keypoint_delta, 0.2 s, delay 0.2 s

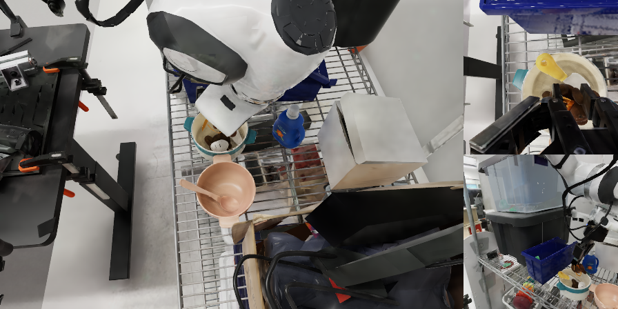R -14 485 347, -23 90 36, 97 20 12, 26. Camera 611, 0 89 45, 100 0 0

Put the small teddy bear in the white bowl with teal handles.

R507500498528502510477491504
